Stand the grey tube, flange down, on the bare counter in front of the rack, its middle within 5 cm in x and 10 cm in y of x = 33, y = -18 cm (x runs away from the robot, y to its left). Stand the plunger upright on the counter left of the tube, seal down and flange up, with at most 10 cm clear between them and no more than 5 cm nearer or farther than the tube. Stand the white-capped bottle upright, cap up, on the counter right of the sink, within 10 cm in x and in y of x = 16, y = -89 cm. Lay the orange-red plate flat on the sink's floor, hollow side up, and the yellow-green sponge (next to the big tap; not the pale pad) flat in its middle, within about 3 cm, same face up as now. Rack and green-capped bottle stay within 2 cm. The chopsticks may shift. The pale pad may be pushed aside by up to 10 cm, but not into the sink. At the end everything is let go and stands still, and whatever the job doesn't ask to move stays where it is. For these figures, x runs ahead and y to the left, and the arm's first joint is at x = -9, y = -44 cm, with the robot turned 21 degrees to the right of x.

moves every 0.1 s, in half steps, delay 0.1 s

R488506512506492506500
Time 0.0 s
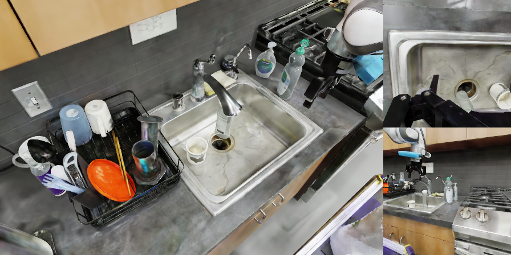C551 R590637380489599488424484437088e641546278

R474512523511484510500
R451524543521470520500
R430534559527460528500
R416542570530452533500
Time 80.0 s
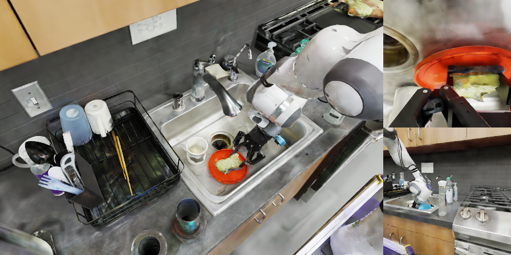C551 R542714377444576467548498413060e580565333

R501496502502500499517
R500492504502500499508
R499490505
R509472511
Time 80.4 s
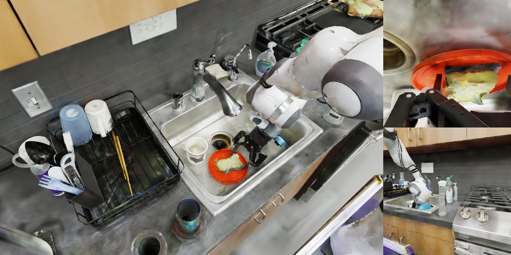C551 R542715376445577467549497413081e580566334

R521454515
R537428519
R550406521
R555396513e591432468
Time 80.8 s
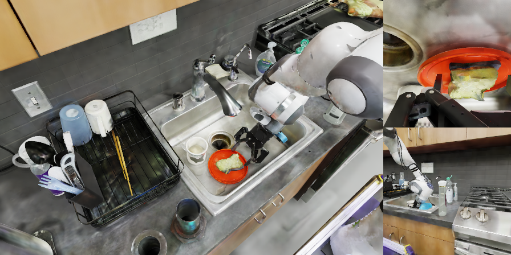C551 R545711380446578468549499413081e583563333

R553394506495504503500e596432465
R543406497493504504500
R538422493495504503500
R524446485494502501500
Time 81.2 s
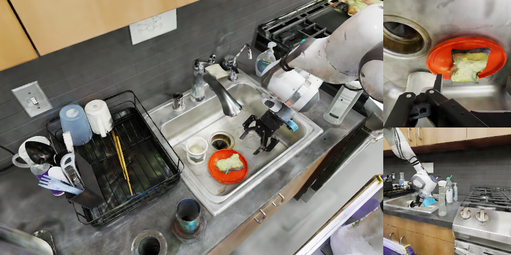C551 R552699384445578470549501413081e592556330

R514466480491500501500
R508480479491500501500
R506488480491500501500
R506490480491500501500
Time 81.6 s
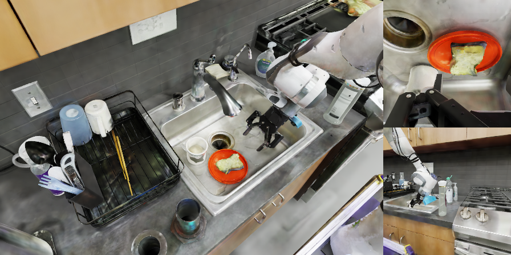C551 R554695385445578470548501413081e596554328

R506488482493500500500
R505488485493500500500
R504488491
R502490496
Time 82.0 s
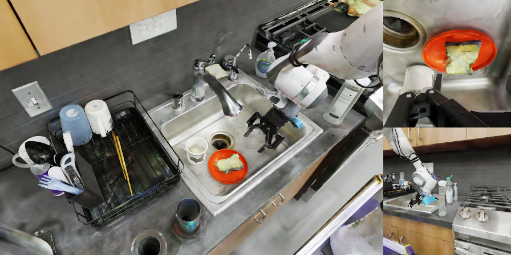C551 R554695383445577468549498413081e597553328

R502494499
hold
hold
hold
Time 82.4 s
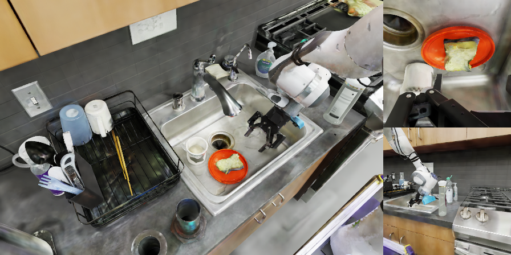C551 R554693382445577467548498412081e598553327

hold
hold
hold
hold
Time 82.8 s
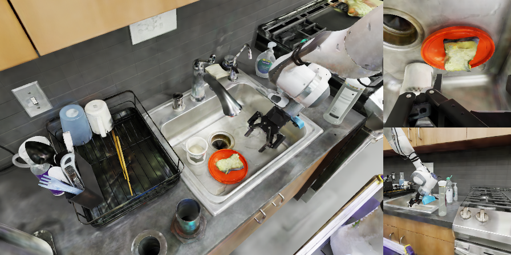C551 R554693382445577467548498412081e598553327

hold
hold
hold
hold
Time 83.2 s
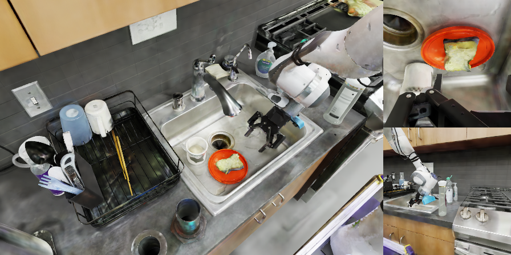C551 R554693382445577467548498412081e598553327

hold
hold
hold
hold
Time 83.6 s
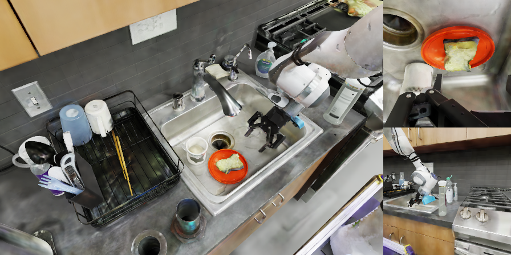C551 R554693382445577467548498412081e598553327

done
